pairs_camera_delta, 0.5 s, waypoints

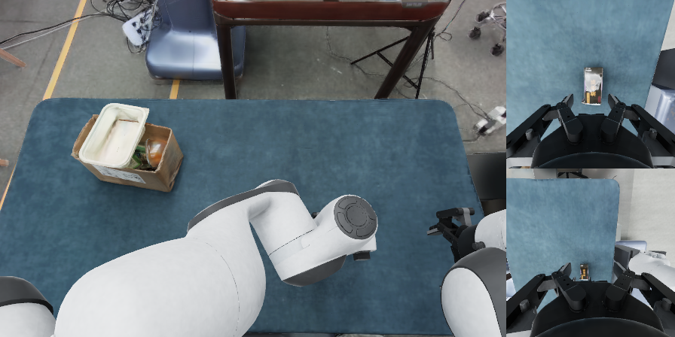R 327 159 527, 1 38 92, 2 92 -38, 85. L 152 199 755, -1 39 92, 2 92 -39, 72. Camera 867, 0 -39 -92

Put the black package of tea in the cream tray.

R: position x=+0 y=+0 z=+0 | L: position x=+11 y=+8 z=+8 rotation rx=-0.1 ry=+0.9 rz=+2.1 grip=-1
